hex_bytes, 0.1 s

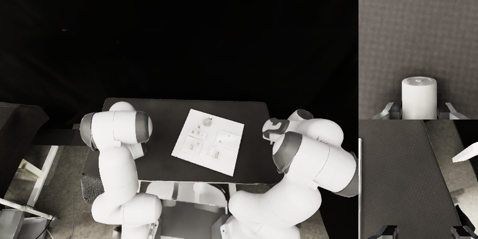R 557 993 524, 0 100 0, 94 0 -35, 53. L -253 1128 539, 0 100 0, 61 0 79, 32. Camera 1152, 1 82 57, 100 -1 0

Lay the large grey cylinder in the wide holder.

8008008008008008005108068077E27FF8017E3FFF
